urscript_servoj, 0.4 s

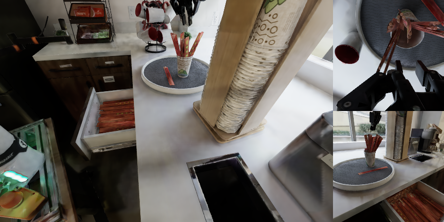R joints -8 28 10 -66 -4 115 -13, 789 -11 298, 35 1 -94, -22 97 -7, 24. Camera 282 -508 416, 46 57 -68, 79 -62 1
servoj([-0.1346, 0.4964, 0.1678, -1.1571, -0.0775, 2.0154, -0.2316])
rq_move(184)

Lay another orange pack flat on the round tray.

servoj([-0.2377, 0.4523, 0.1908, -1.2526, 0.1105, 2.1267, -0.1741])
rq_move(185)
